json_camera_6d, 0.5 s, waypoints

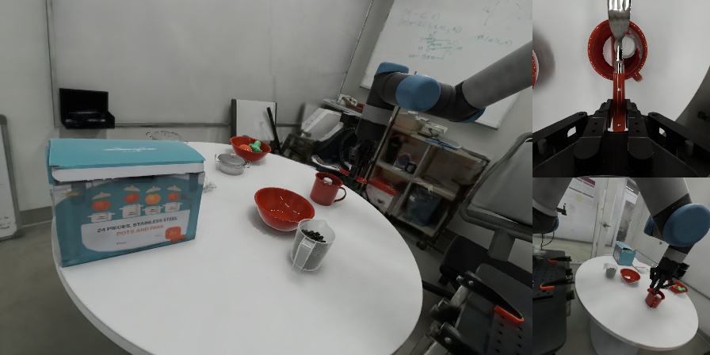R 264 -16 819, -21 90 38, 69 -13 71, 16. Camera 402, 25 -88 -42
{"arm": {"position": [0.264, -0.016, 0.819], "rotation": [-0.688, -0.411, 0.598, 0.694, -0.133, 0.707], "gripper": 0.016}}

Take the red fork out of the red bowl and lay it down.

{"arm": {"position": [0.322, 0.013, 0.946], "rotation": [-0.689, -0.463, 0.557, 0.679, -0.143, 0.720], "gripper": 0.000}}
